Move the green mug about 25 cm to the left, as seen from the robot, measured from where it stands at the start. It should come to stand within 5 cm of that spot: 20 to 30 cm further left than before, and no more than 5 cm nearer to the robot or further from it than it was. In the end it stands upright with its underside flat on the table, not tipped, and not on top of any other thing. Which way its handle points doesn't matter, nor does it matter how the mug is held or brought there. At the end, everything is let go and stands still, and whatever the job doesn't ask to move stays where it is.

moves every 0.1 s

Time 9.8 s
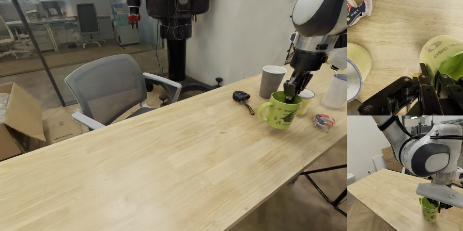C536 R590581372500600499418499443006e596434289

R459500473
R458497471
R468496477
R469495477
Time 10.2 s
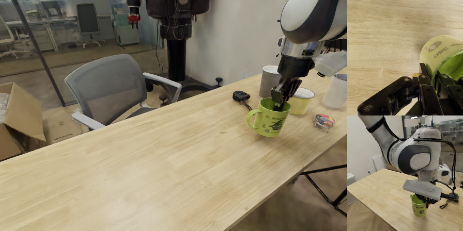C536 R578582364500600498418499442006e592433286

R469495476
R465495473
R470495478
R468495477
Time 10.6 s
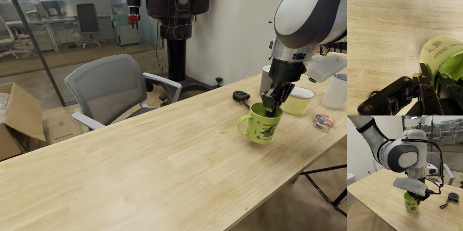C536 R568582357501600498418499443006e589431282

R467495476
R464496474
R470496478
R468497478
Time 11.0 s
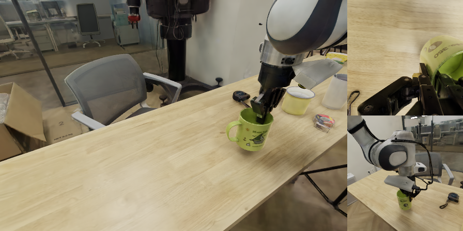C536 R558582350501600498418499443006e585430279

R467497477
R463497475
R470497479
R474505482
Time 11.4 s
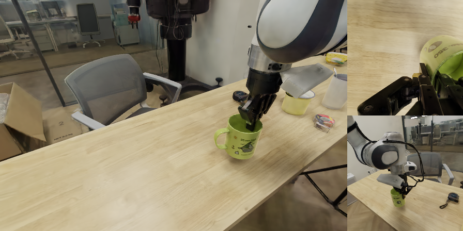C536 R548582344501600498418500442006e582430277

R480511486
R484516489
R486518492
R487519494
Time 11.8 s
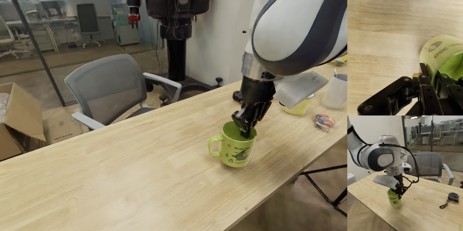C536 R544585339501600498418500443006e580430277

R488517496
R490515499
R492514501
R493513503
